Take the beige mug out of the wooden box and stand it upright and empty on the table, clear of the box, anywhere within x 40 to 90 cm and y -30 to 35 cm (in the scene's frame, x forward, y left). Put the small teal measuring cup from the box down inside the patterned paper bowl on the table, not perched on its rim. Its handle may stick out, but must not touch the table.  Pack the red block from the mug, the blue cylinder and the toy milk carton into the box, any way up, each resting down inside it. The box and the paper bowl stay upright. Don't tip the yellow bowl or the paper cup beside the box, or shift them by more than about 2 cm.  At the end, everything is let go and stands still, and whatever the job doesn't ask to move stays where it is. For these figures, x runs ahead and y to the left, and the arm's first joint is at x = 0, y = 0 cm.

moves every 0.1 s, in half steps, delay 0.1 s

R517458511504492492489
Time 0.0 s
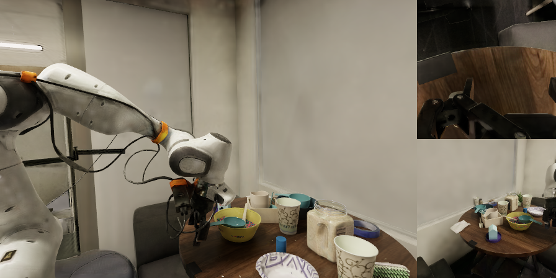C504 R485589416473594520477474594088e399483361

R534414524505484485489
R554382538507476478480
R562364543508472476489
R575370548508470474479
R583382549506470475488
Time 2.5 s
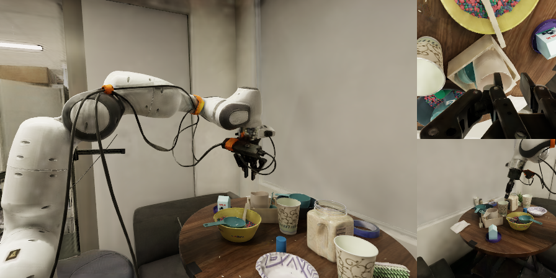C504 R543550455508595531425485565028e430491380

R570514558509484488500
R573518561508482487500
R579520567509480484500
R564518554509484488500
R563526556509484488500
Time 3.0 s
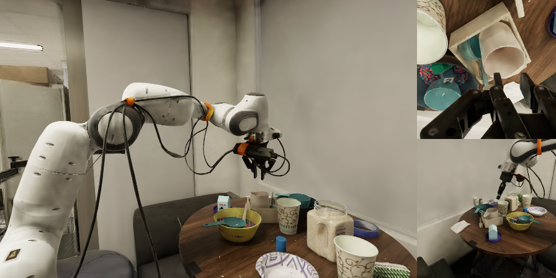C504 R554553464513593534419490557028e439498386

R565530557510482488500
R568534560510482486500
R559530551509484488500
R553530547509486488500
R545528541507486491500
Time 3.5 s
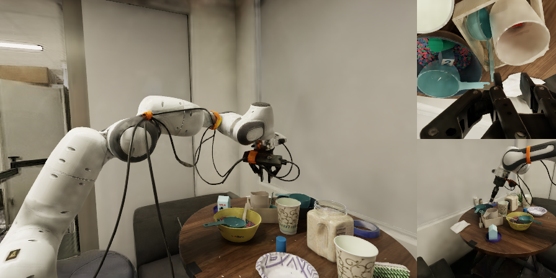C504 R564560473517591538414495550028e447505391

R539524537508488493500
R532520531508488493500
R529516528508490493500
R525514523507490495500
R522512520507492495500
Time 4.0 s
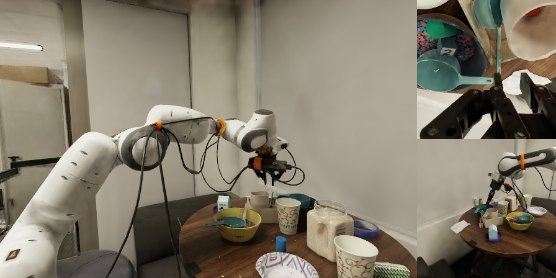C504 R569564478519590540411498546028e452511393

R521510518507492495500
R519510517507492495500
R519510517508492497500
R516508514506494498500
R512504510506494498500
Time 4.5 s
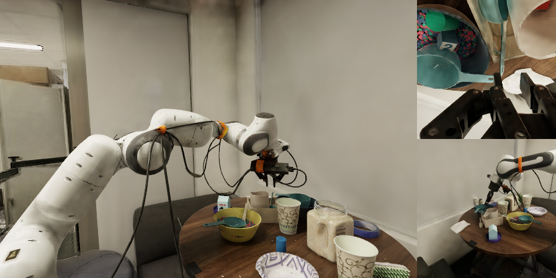C504 R571567481520589542410500543028e454513395

R509502507506496498500
R506500506506496500500
R506500504504496501500
R506500504504496501500
R505500502
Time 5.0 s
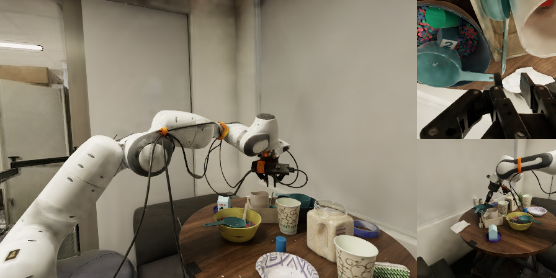C504 R572567481520588543409500543028e454514395

hold
hold
hold
hold
hold
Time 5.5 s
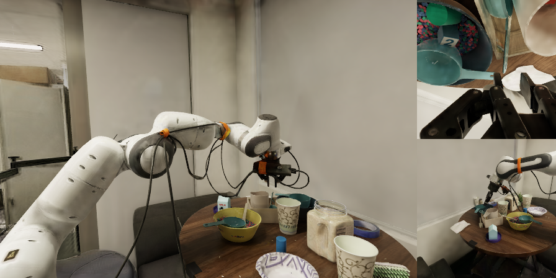C504 R573567482520587544409500541028e455515395

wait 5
R500514506498508501500
R502526512496514501500
R508548523496516501500
R515564531496516499500
R522566530495512498500
R527562527496510495500
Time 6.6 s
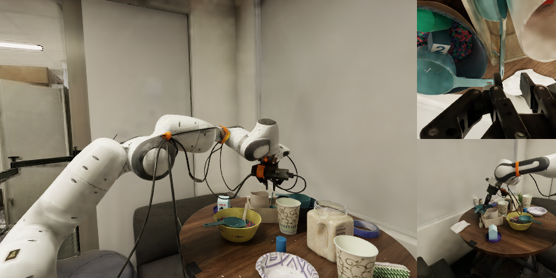C504 R572573485518588544410497544028e456518396

R526544520496510495500
R526530514496508495500
R520514510496508495500
R517504507495508493500
R514500503496508495500
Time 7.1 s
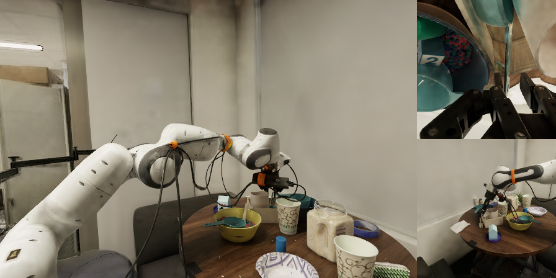C504 R574581488518588544411496545028e459523399

R511498502496508495500
R511500500496508495500
R511502500496508495500
R508502499496506495500
R506504500497504497500
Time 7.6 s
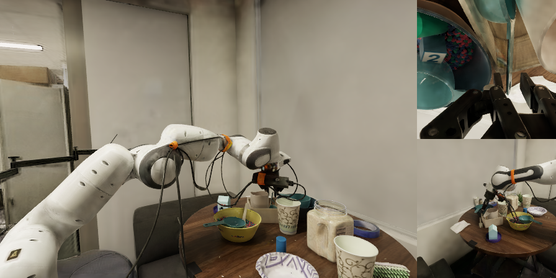C504 R575581488520588543411498546028e459523400

R504502499497502499472
R503500497497502499472
R503498497499500498475
R500498500500500500484
R498500501500500500493
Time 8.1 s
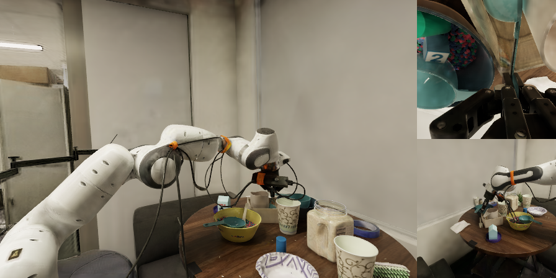C504 R576581488522588541412500548005e459524400

hold
R498478501
R498454501
R497434499
R495424498
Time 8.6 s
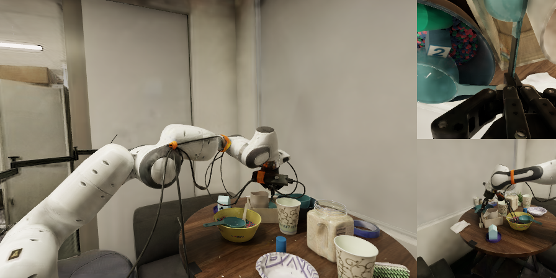C504 R577578489523588541412500548003e459524400

R493416492499500504497
R493412486502502506497
R492402471507508508497
R492394454510514511497
R487388428516518514497
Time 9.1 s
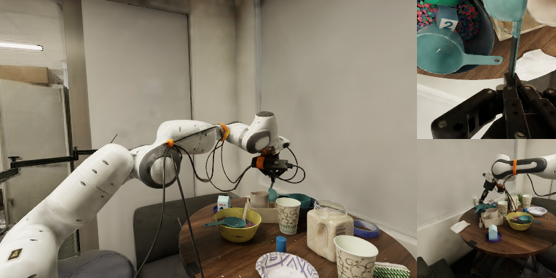C504 R577562488524587542414499551003e459523399

R481382411519520517497
R470390394524520519497
R461404380525520521497
R454432383523518522497
R448452391520516520497
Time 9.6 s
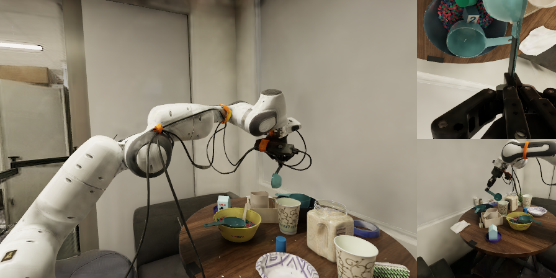C504 R580541471528583548423489563003e455513391

R446466403518514519497
R447478406519514519497
R450482408519514517497
R453486404520514514497
R455490404519514512497
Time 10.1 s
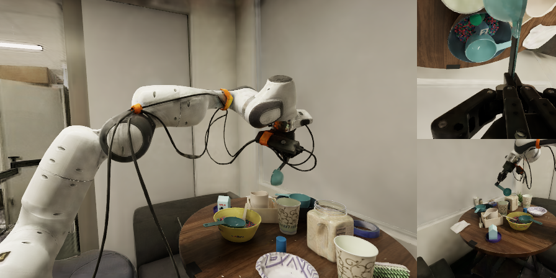C504 R578534452526581552432477570003e448502381

R455494404521514512497
R455496406520512510497
R458502407520512508497
R458508407519512506497
R459512409519512506497
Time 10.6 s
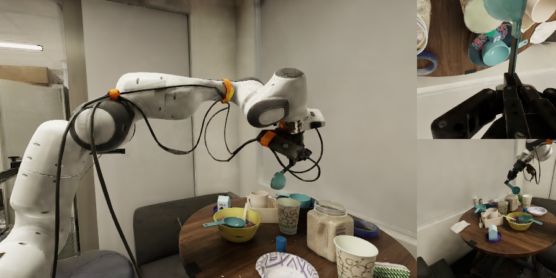C504 R576533433528578556443466575003e441496373

R457516411519510506497
R458520413521510505497
R461522414521510505497
R462528418520512503497
R463534420520512503497
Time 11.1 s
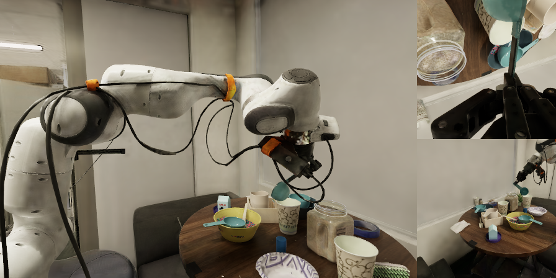C504 R574538414529574560454456577003e435492368

R464536424520512503497
R465542427520512503496
R467546431520512501496
R468548435520512501496
R468554441520512501496
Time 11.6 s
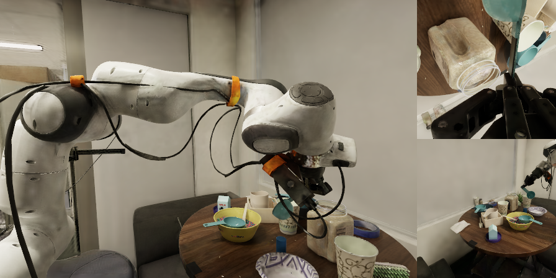C504 R572547398532570563465447577004e432490364

R470558447520514501496
R473556454517514500496
R475540471515508499496
R478532480514506497496
R481526488513506495496
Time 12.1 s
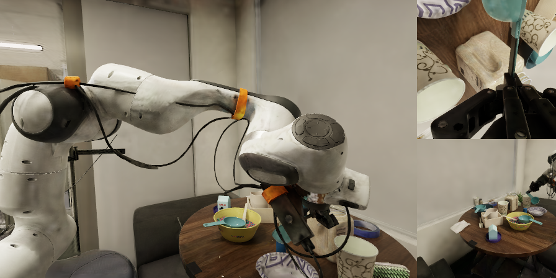C504 R570559387535567566475439575003e432490361

R485526488511506496497
R486526490509506497497
R487520492509504495497
R490516495509502495497
R492512496509502495497
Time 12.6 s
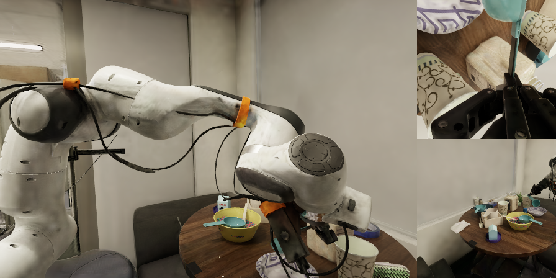C504 R569565384537565566480436574003e432490361

R494512496509502495497
R494512496508502493497
R494512496506502494497
R495508498506502494497
R494502502506500494497
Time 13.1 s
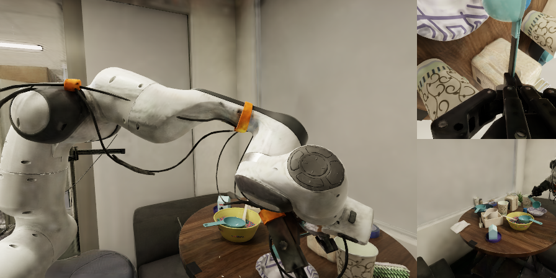C504 R568568382537564567482434573003e432490361

R495496504506500494497
R495494504505498492497
R495494504504498492497
R495494504504498492497
R494496502504498494497
